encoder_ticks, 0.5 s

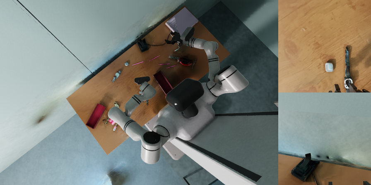R joints -1 119 -59 -96 -127 -63 129, 425 -339 130, 79 19 -58, 25 -97 3, 64. L joints -51 -111 140 95 132 92 -232, 214 65 33, 0 0 -100, -53 -85 0, 26. Camera 118 199 1213, 12 -10 -99, -63 -77 0
2035,3405,1373,958,598,1327,3516,64,1467,790,3639,3131,3545,3090,-586,26

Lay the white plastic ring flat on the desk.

2035,3405,1373,958,598,1327,3516,64,1467,794,3671,3177,3544,3094,-638,25
